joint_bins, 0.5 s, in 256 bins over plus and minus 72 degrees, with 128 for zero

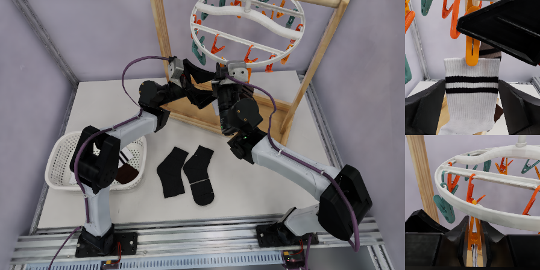R joints 41 82 61 46 35 -15, 394 -100 409, 93 6 36, 6 -100 1, 15. L joints -30 119 85 67 51 -27, 397 -86 333, 7 -93 35, -100 -7 -1, 72. Camera -126 -29 888, 52 -1 -85, -5 -100 -2

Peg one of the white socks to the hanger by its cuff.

128 128 128 128 128 128 0 128 128 129 127 128 128 198
